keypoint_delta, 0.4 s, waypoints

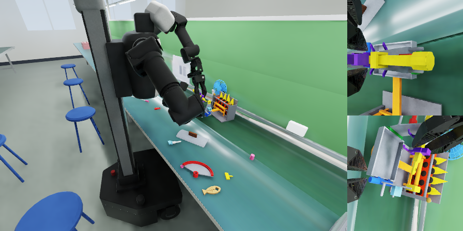R 153 527 947, 71 54 45, 59 -10 -80, 10. L 204 487 1067, 18 88 -44, 92 0 39, 29. Camera 647, 0 51 86, 100 0 0

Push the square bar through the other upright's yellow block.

R500500500497500504502499497 L499495502495500498503500501
